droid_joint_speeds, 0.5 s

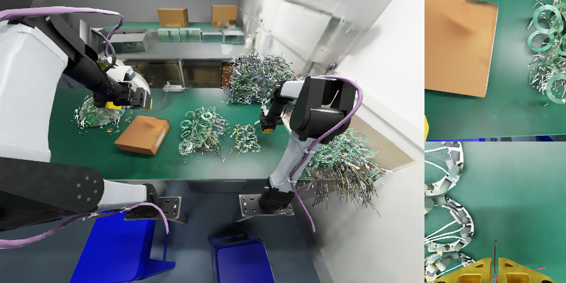R joints -13 113 86 -65 0 -9, 353 -312 63, -2 1 -100, -6 -100 -1, 1. L joints 12 77 97 -84 7 12, 271 264 297, 44 -3 -90, -4 -100 1, 93. Camera -85 -1 552, 61 -2 -80, -3 -100 1

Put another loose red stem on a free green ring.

[0.35, 0.02, 0.00, 0.02, 0.00, -0.05, 1.00, 0.00, 0.00, 0.00, 0.00, 0.00, 0.00, 0.00]
